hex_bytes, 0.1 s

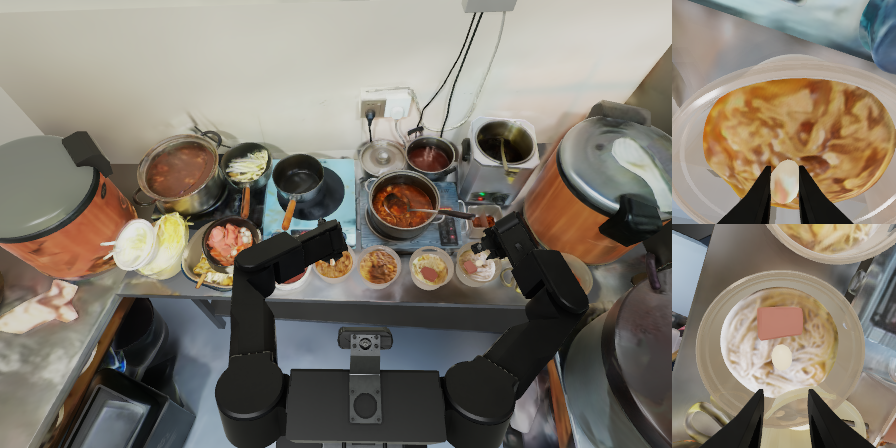R 470 1191 573, -17 98 0, -36 -6 93, 28. L -29 1251 581, 3 99 -11, 96 1 30, 17. Camera 1331, -1 87 50, 100 1 0

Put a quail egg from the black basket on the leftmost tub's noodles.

800800800800800800B717FE7FB8028067F87FDAE8
